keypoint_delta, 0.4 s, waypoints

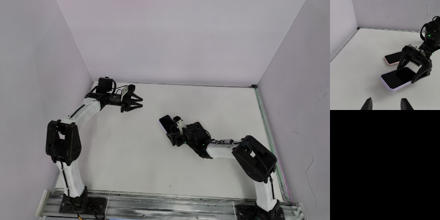R 42 927 491, -60 51 62, -77 -16 -61, 75. L -127 762 566, 96 29 6, 7 -3 -100, 35. Camera 992, 0 83 56, 100 0 0

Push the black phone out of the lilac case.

R508460509419442470499453505 L516507506505471496510471487
